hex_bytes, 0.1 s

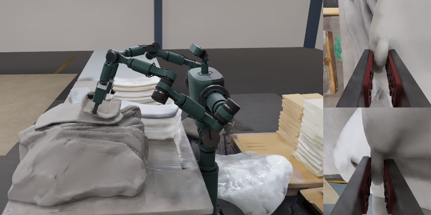R -362 620 1848, -34 94 -3, 5 -1 -100, 9. L -325 536 1425, -34 94 -2, -6 0 100, 10. Camera 971, 0 34 94, 100 0 0

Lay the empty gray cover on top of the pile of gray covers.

7FB7FF818800800800FFF803804815800800800FE9
